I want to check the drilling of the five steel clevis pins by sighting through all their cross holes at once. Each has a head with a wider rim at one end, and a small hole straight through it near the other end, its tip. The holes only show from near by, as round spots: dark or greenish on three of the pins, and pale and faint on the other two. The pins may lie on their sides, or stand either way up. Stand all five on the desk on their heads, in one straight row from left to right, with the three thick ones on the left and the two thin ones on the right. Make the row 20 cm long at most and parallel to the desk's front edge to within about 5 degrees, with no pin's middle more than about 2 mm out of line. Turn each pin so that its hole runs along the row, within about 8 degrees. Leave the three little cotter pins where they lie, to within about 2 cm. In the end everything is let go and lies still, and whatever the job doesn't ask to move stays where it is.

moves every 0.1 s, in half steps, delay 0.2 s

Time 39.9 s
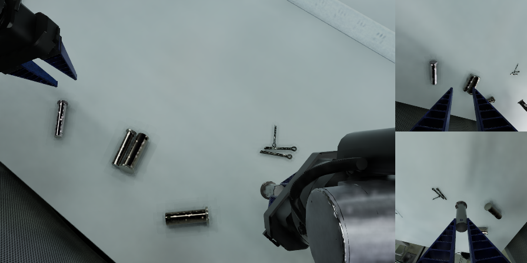C565 R532653293493595531437520425020e544578203 L454656339539592503591461508035e365601320

R527532467466500493490 L480518496492508521500
R517520480480500496490 L489510497492504512500
R511520488489500499490 L492508497492504512500
R509526486489500499490 L489510494492506515500e523480528
R506524489490500498490 L493508493494504514500e517476528
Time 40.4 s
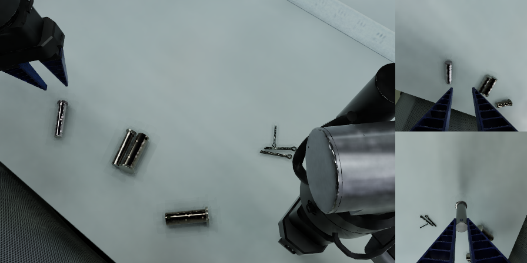C565 R538660286499600505437504423020e544579215 L449660339524597496597477505035e372599325

R504520496 L493506498495504512500
R501520499 L493504495495506512500
R500518497 L493504495494504511500
R499514496 L496504493492502510500e514478522
R500512497 L495504494494502511500e517474525
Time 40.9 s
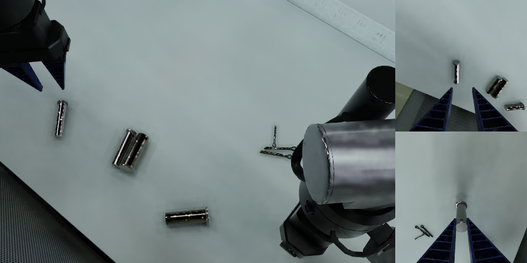C565 R540665284500600500437501423020e543581218 L448662339512599492599488502035e378596331

R500514497 L493504498495504512500
R500514497 L493504495494504511500
R500510497 L495504494494504508500
R500508497 L496504493495502507500e512478516
R500506497 L499502493e506478516
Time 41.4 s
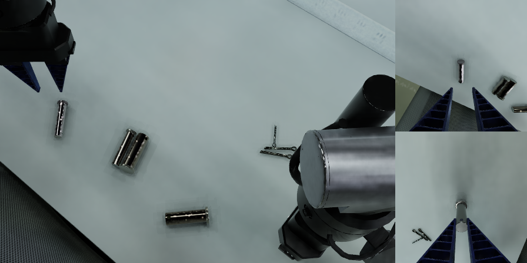C565 R540668284500600500437500423020e542582218 L446663339502599488600498499035e382592335

R499504499
L499500496
L499500496
L499500496
hold
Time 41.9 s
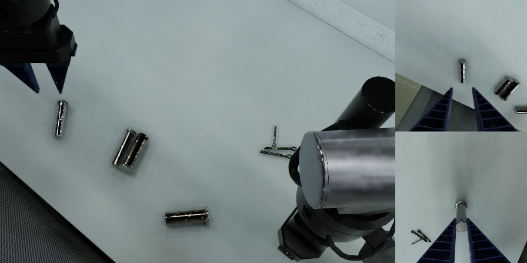C565 R540669284500600500437500423020e542582219 L446663338500599487600500499035e384590337

hold
hold
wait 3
R501500499499500499490 L500512500
R503500497497500497490 L500524497
R503502497496500496490 L499550496
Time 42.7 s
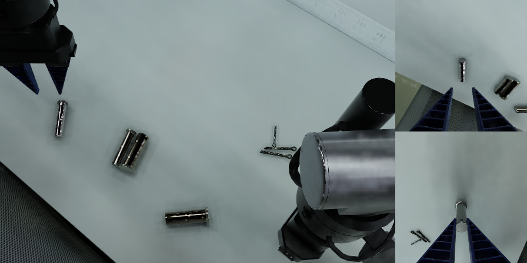C565 R540669284500600500437500422020e542582219 L446663338500599486600500499035e384590336

L500568497
L497546497e504508496
L499538499e506504497
L500544500
R499502499499500499514 L499540499
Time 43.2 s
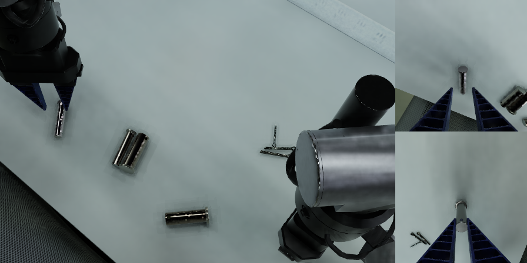C565 R540669284502600498437500422020e542582219 L446675337500599485600500499035e385594334

R499500499499500499514 L497526500
R497500500500500500511 L500512503501500501472
L499506501501500501472
R500484500 L501500504503502500485
R500468500 L501500504503502500494
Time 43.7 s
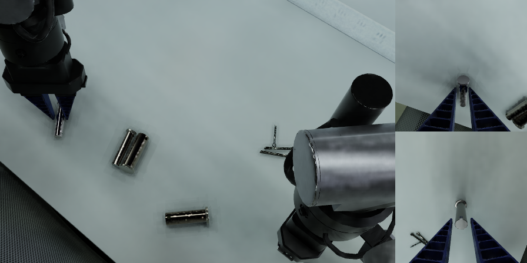C565 R540669283503600498437500422032e542582220 L446682336500599485600500499022e386596333

R500446508501504504500 L501488504501502499494
R492434515502508509500 L501474504501502499494
R487444528503514516500 L507450502499496499490
R481460533503520521500 L517432498497494497490
R490480522502514514500 L515450502
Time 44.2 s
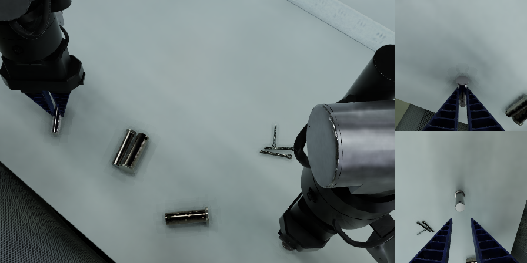C565 R538659285497600499434497425033e543579220 L445678336500599485600500499013e385594334

R487482525503514516500 L528462499496488490490
R474476534503520524500 L541458495491476484490
R474472543504526526500 L555456499488472481490
R477472543504526526500 L560464497487470479490
R475474541506524527500 L564468496487468479490
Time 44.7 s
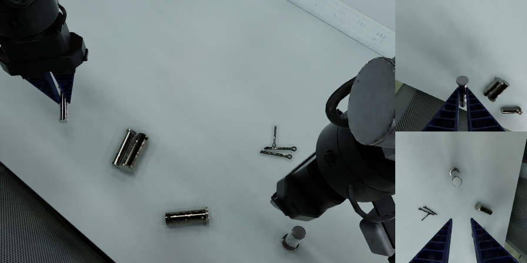C565 R532652293478597503424485437033e543579224 L453666336510598481599493513013e384592335

R475474541504524529500 L561468496487468479490
R475474541504526529500 L563466495487468479490
R475472541504526529500 L561466493487468479490
R475474541504526529500 L561466493487470477490
R474476540503526527500 L560466495487470477490
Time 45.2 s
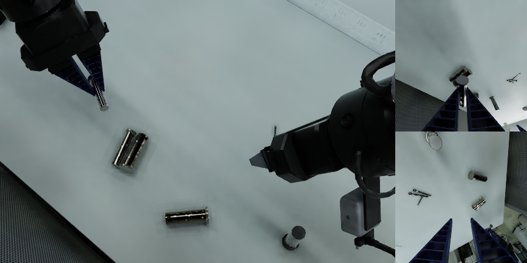C565 R525645304455588515418466454033e541581228 L468658335533592477588479543013e383594333

R474476540504524526500 L561466493487468479490
R472474541506524527500 L563466495487468479490
R474474540504524529500e483528502 L561466499488470478490
R477478537503522527500e483528502 L555468501490472480490
R486486523502514517500 L535480500495482488490
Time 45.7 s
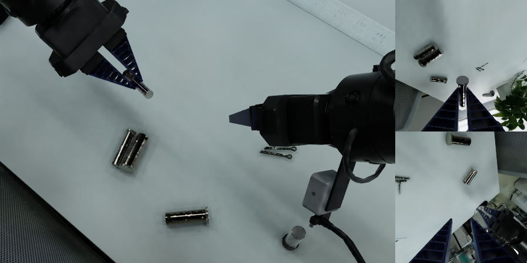C565 R517638315440574530420447471033e538584229 L484650334556580479566472569013e382600329

R489488518502512514500 L528484501495484491490
R486486521502514514500 L531482502495484488490
R486488518502512511500 L530482500496486490490
R489490515502508511500 L524484500496488493490
R492494510501506507500 L517488501497492494490
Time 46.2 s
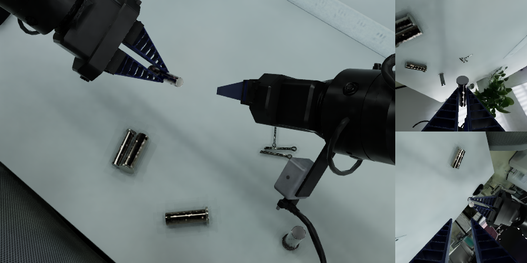C565 R513634322434563540426435480033e536589229 L494645334567572485550470582013e383604325

R495496510500506506500 L513490502500492494490
R495494507501506504500 L512490505500492494490
R495494507501506507500 L514490501497494494490
R495496507501504507500 L513492502499494496490
R497496508501504504500 L511492503499494496490
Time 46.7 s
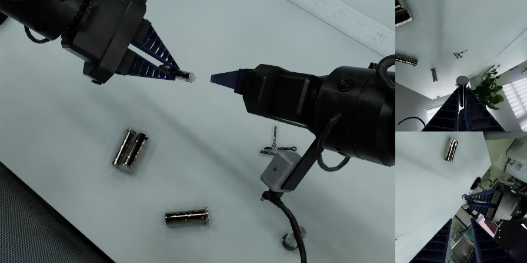C565 R511632324432558545430431483033e535591228 L498643333572569488542471586013e384606323

R497496506501504504500 L510492502499494496490
R497498503 L508494503
R497498503 L506494503
L504494504
L503496503
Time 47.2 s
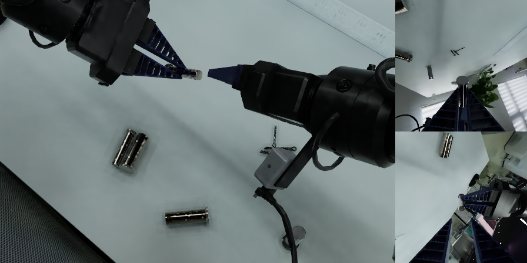C565 R510631326431555547432429485033e534592228 L500642333574567490538471588013e384607321

L503496503
L503496503
L503496503
hold
hold
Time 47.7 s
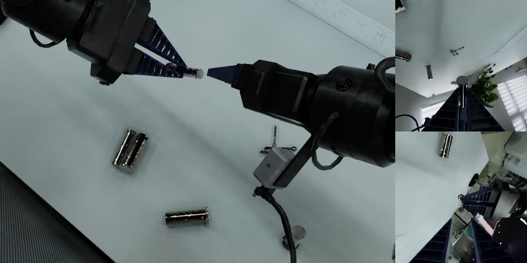C565 R510631326431555547432428485033e534592228 L500641333574567490538471588013e385607321

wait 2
R494506505496504504500
R488510511493508507500
R477520516491508508500
R468528521490508509500
R468530518491506505500
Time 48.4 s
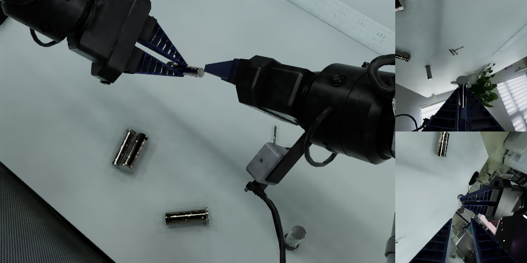C565 R509632328431554548434426490033e533592229 L500641334574567491538471588013e385607321

R474524516
R481514509
R490510504
R499506501499500501473
R499504499499500501473
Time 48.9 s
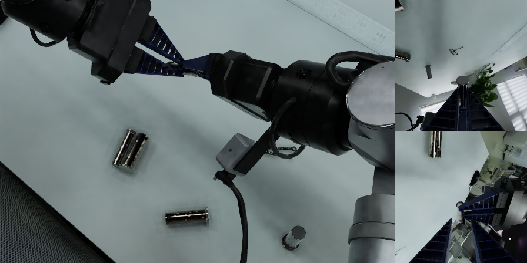C565 R502637332431554548436423495033e530595232 L500641334574567491538471588013e385607321

R499502499500500500486
R499502499500498500494
R500502497500498500494 L499500499499500499521
R499502496500500500494 L499500499499500499521
R509494489 L487492501500500500540
